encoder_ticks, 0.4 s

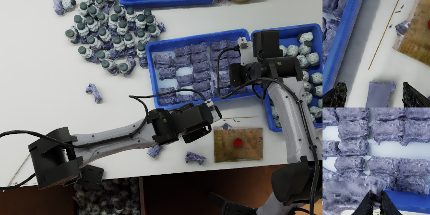R joints 20 117 106 -61 -11 -1, 424 -119 142, 20 28 -94, 39 -90 -19, 10. L joints -55 101 71 -27 -4 -5, 260 -47 108, 35 -40 -85, -76 -65 -1, 58. Camera 97 30 952, 20 5 -98, 26 -97 0
2275,3385,3252,1349,1920,2041,10,1418,3199,2853,1735,2004,1990,58

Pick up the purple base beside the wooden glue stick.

2284,3423,3227,1446,2025,1981,0,1421,3265,2976,1467,2051,2085,58
